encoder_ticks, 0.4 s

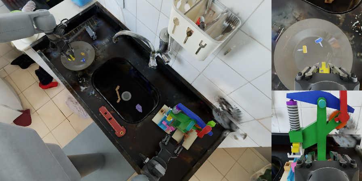R joints 0 17 -84 123 67 24 52, 495 -245 285, 94 10 -34, 10 -99 0, 44. L joints -5 -7 60 -82 -19 18 61, 371 511 184, 5 -18 -98, -90 -44 4, 24. Camera 293 -157 1080, 23 25 -94, 73 -68 0
2044,2236,1094,3451,2811,2322,2636,44,1997,1967,2729,1112,1833,2256,2739,24

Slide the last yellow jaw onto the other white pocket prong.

2044,2236,1094,3451,2811,2322,2636,45,1998,1967,2729,1111,1832,2258,2737,0
